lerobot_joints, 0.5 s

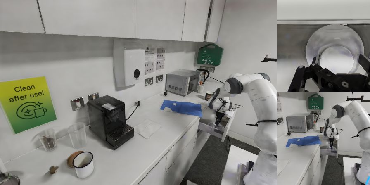R joints -39 43 -20 -108 22 146 -72, 308 -538 -157, -4 -1 -100, 1 100 -1, 88. Camera 187 778 602, 63 -69 -36, -74 -68 0
{"j1.pos": -38.9, "j2.pos": 42.8, "j3.pos": -20.5, "j4.pos": -108.4, "j5.pos": 21.9, "j6.pos": 145.7, "j7.pos": -71.6, "grip.pos": 100}

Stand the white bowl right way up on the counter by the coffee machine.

{"j1.pos": -40.9, "j2.pos": 43.1, "j3.pos": -18.8, "j4.pos": -107.3, "j5.pos": 23.6, "j6.pos": 145.8, "j7.pos": -73.2, "grip.pos": 38}
